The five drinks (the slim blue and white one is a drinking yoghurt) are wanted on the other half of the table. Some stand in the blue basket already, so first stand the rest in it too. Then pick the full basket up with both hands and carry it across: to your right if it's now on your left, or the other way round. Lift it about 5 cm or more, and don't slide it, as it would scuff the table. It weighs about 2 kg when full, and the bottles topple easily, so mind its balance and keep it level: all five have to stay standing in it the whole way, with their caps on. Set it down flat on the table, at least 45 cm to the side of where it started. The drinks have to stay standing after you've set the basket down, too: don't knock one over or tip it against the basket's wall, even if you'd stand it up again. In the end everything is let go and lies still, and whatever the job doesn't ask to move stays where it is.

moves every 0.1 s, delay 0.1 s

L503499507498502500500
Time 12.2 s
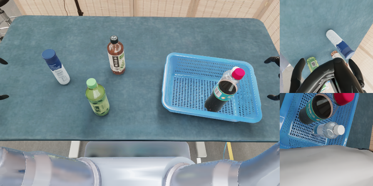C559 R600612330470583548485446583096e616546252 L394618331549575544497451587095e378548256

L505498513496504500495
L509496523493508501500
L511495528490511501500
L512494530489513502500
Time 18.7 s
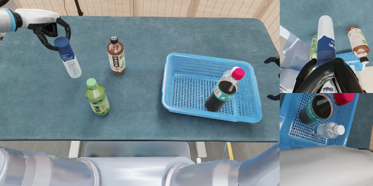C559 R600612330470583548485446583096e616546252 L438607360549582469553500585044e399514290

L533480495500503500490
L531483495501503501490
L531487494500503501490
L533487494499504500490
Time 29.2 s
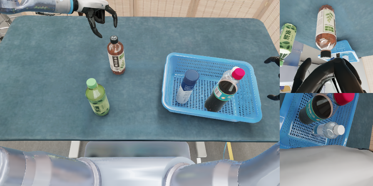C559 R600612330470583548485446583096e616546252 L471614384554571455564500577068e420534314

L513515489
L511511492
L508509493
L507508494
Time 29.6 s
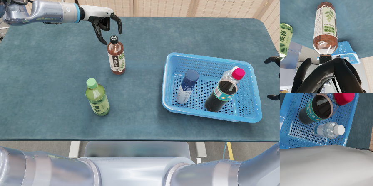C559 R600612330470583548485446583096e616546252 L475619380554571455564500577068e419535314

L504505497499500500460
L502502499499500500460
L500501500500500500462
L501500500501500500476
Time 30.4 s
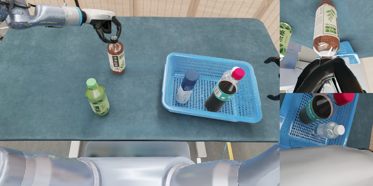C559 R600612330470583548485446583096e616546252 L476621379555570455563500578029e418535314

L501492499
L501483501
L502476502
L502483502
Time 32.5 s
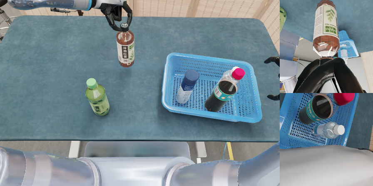C559 R600612330470583548485446583096e616546252 L489604378555570454563501577029e424522312

L538470499
L538471498
L535478498
L532484499
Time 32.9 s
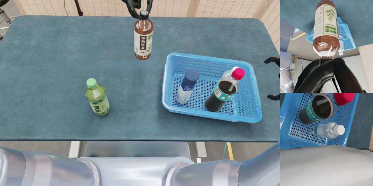C559 R600612330470583548485446583096e616546252 L507591377555570454564500577029e434514311

L530493496
L531499492
L531502488
L531501486
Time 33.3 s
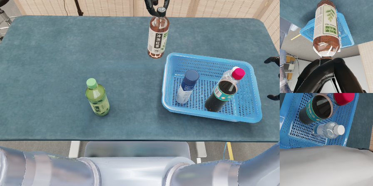C559 R600612330470583548485446583096e616546252 L518589375554571455564500577029e439513311

L530500485
L529501484
L528502484
L528502485
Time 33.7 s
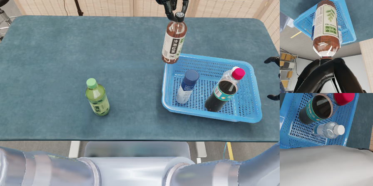C559 R600612330470583548485446583096e616546252 L532589368555569453564502577029e440518313

L526501489504500502490
L527501487
L530501484
L530501484
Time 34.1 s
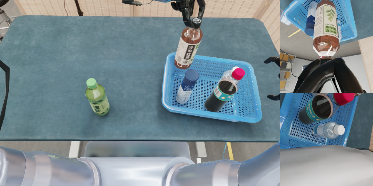C559 R600612330470583548485446583096e616546252 L545589361555570454563501577029e444525316

L529501485
L529502486
L529506486
L528510486
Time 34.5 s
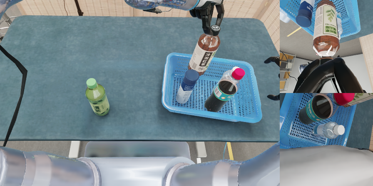C559 R600612330470583548485446583096e616546252 L558590354555570454563501577029e454529316

L524518488
L520523491
L512529495
L507532498
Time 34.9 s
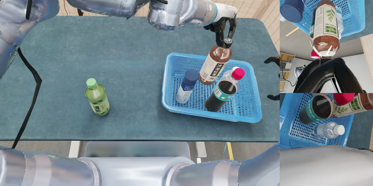C559 R600612330470583548485446583096e616546252 L566599349555570454564501577029e462536315

L501533501
L498529503
L498521503
L499517502
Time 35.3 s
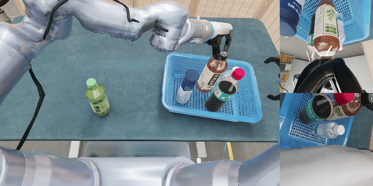C559 R600612330470583548485446583096e616546252 L567609349554570454563501577029e464544315

L499515502
L499513502
L499510503
L499509502
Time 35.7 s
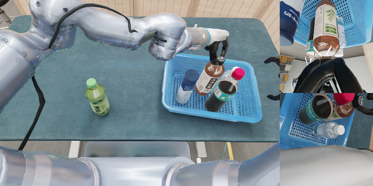C559 R600612330470583548485446583096e616546252 L567615349554570454564501577029e465548315

L499508502
L499508502
L499508502
L498507502
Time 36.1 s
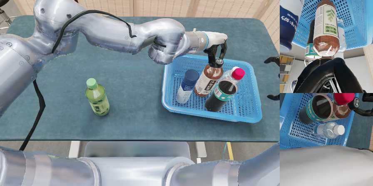C559 R600612330470583548485446583096e616546252 L567618349554570454564501577029e465551315

L499504502
L499502503
L499501502
L498501501
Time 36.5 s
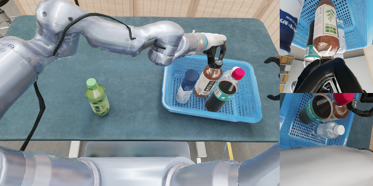C559 R600612330470583548485446583096e616546252 L567619349555570454564501577029e465552315

L498501501
L499501502
L499501502
L499501501
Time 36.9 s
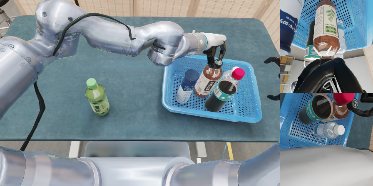C559 R600612330470583548485446583096e616546252 L567619349555570455563500577029e465552315

hold
hold
hold
L499501500500500500529
L499501500500500500529
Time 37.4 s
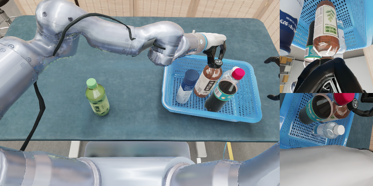C559 R600612330470583548485446583096e616546252 L567619349554571455564500577029e465552315

L499501500500500500518
L501501499500500500506
hold
hold
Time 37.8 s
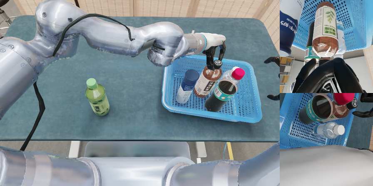C559 R600612330470583548485446583096e616546252 L567620350554571455563500577047e464552315

hold
L492492504
L483486507
L472486509500499500517
L467489506500499500517
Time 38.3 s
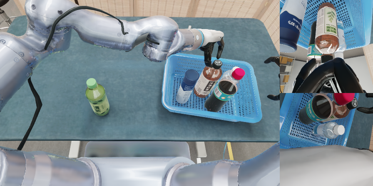C559 R600612330470583548485446583096e616546252 L563616351554571455564500577051e460550316

L465492503500500500509
L464493501
L464496498
L464497498
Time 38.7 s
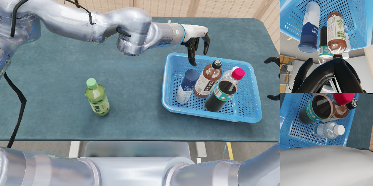C559 R600612330470583548485446583096e616546252 L549613350554571455564500577061e446547319

L464498497
L464498497
L464498497
L463498497e462507491
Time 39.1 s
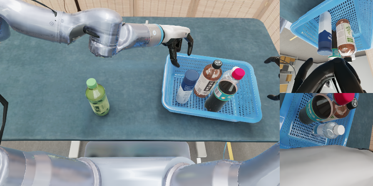C559 R600612330470583548485446583096e616546252 L534612348554571455564500577061e431547318

L464498496e462508488
L465498495
L464498495
L464498495
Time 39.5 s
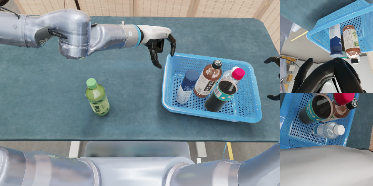C559 R600612330470583548485446583096e616546252 L518611346555571455564500577061e414548312

L464498496e466504480
L465498495e466505477
L466498494
L465498494
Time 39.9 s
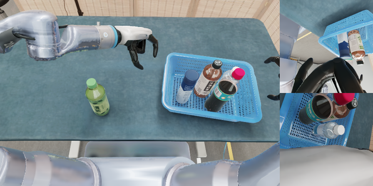C559 R600612330470583548485446583096e616546252 L504610344554571455564500577061e401547304

L464498494
L465498495
L465498495e477493471
L465498494e479492470
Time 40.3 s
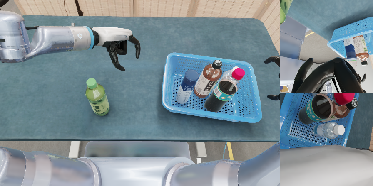C559 R600612330470583548485446583096e616546252 L489609342553572455565500576061e391543293

L466497493
L465498493
L465499494
L464499494
